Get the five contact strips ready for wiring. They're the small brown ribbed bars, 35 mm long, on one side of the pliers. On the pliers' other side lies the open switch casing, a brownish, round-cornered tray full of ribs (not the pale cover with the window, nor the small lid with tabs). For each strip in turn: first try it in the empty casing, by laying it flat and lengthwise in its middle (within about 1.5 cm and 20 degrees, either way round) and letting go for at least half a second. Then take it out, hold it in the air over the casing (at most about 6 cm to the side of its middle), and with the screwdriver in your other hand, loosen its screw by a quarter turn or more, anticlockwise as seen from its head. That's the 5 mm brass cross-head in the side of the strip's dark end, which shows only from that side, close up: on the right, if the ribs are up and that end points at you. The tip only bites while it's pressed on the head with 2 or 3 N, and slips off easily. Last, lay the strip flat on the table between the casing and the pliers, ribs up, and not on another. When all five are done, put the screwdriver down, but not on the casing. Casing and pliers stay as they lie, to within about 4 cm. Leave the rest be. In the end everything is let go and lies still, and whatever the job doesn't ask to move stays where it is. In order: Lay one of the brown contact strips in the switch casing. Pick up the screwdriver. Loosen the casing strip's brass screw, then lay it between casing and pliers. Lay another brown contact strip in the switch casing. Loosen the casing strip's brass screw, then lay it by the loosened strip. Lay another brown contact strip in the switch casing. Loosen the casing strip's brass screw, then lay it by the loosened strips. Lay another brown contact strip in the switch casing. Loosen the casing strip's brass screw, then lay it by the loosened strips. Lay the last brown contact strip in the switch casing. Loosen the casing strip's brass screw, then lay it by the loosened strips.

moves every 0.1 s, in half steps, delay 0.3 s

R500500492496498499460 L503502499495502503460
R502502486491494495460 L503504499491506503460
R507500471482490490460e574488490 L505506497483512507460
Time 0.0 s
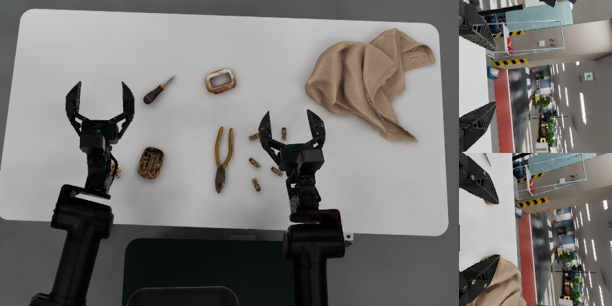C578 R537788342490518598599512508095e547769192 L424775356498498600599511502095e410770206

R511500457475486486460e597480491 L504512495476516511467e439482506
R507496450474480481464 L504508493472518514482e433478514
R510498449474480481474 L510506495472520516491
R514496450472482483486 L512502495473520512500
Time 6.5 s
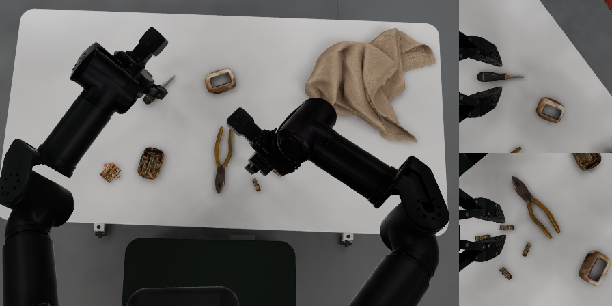C578 R519814310487599511568500573025e582721263 L453810361524594523571499429043e413728274

R500508500 L500514500500500500489
R498516499 L501530498498498499491
R497520497 L505538497
R497518495 L504532495
R497516497e501492504 L502526494
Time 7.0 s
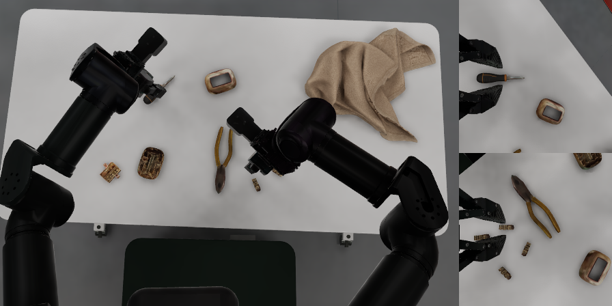C578 R520815310487599512568500573025e582722263 L452811361524594523571499429036e413728274

R497516497e501490504 L503522497
R501512498 L504522495
R501508498 L503518497
R500510500 L503516497
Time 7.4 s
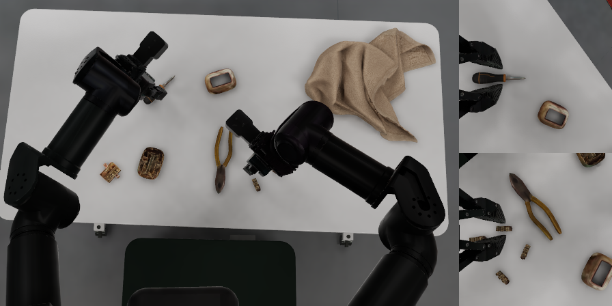C578 R519819310487599511568501573025e581722263 L452817361524594523571499430032e416729274

R500514500 L506516495
R499512497 L506514495
R497510497 L503512497
R499510497 L503510497
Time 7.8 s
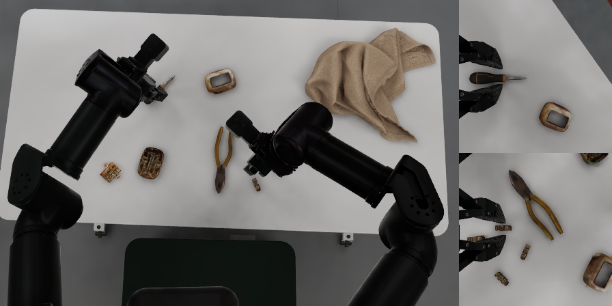C578 R519821310487599512568500573025e581722264 L452820361524594523571499430032e417730274

R499508497 L503508497
R499508497 L505506497
R501508496 L505504497
R501506496 L504504495
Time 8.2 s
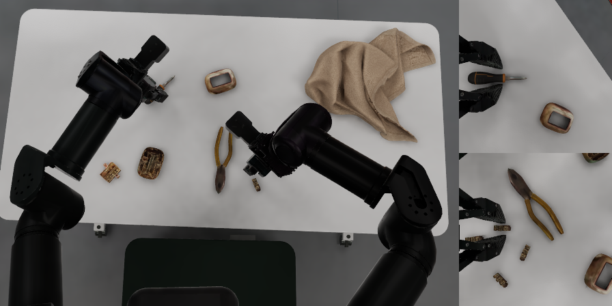C578 R519822310487599512568500573025e581722264 L452822361524594523571499430032e418731274

R501506496 L504504495
R501508496 L504504495
R501508496 L502504494
R502508494 L501504496
R502506494 L501504496
R502506494 L501504496
R502508494 L501504496
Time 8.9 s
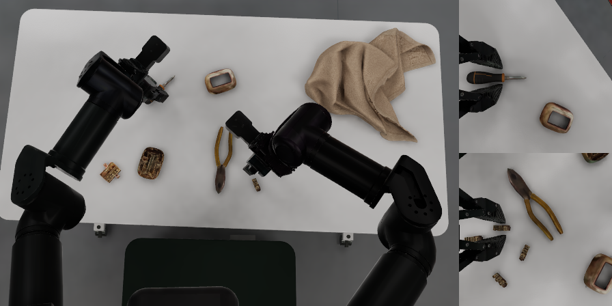C578 R519822310487598512568500573025e581722264 L453822361524594523571499430032e418731274

R502508494 L501504496
R502508494 L501504496
R502508494 L501504496
R502508494 L501504496
R502508494 L501504496
R502506494 L501502496
R502504494
R502504494500498500475 L501502498500500500468
R502502494500498500475 L501500498500500500468
R502504492498500499483 L497502497499500502476
R504504493498500499490 L494500500499500502483
R502492494498500499490 L494486500499500502483
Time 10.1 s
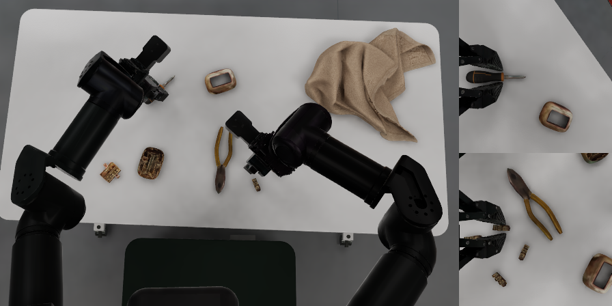C578 R519821311487598512568500573018e581722264 L453821361524594523571499430024e418731274

R502478494498500499490 L494472500500500500483
R481460500502508501490 L489446496501498498490
R462448507503516503490 L484424491501496498490
R438466504503520505490 L474430481501494496490
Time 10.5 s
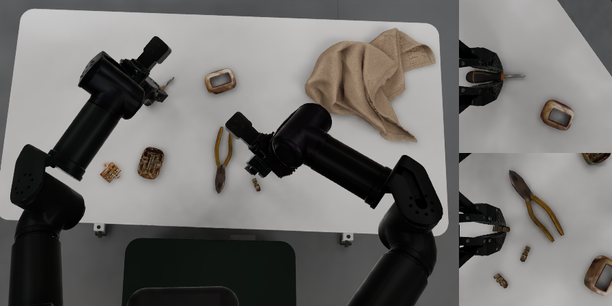C578 R519821309487599511568501574011e581722264 L453821360524595522571499430018e418731274

R427486504503524505490 L469446471502494494490
R430496497501522504490 L464462468499492496490
R431496499501524504490 L467464466499492496490
R427498500501526504490 L468462463497492495490e445498476
